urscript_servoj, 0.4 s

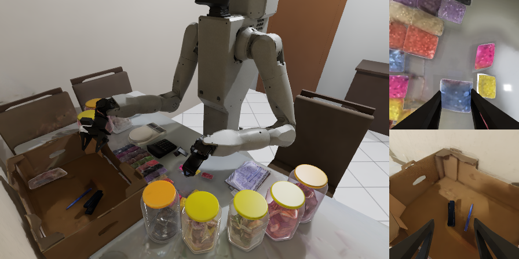R joints -23 -6 2 86 15 -43 42, 766 -152 238, 73 47 -50, 54 -84 0, 58. L joints 4 30 -22 -106 -39 41 81, 466 139 64, 8 -37 -93, -97 -25 2, 41. Camera 1000 658 828, -62 -55 -57, -67 75 0
servoj([-0.4021, -0.1023, 0.0338, 1.4967, 0.2547, -0.7504, 0.7390]) # right
rq_move(90) # right
servoj([0.0650, 0.5152, -0.3767, -1.8537, -0.6738, 0.7194, 1.4110]) # left
rq_move(140) # left

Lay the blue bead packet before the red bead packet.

rq_move(87) # right
servoj([-0.3074, 0.5716, -0.2472, -2.1462, -0.6783, 0.7776, 1.3178]) # left
rq_move(189) # left
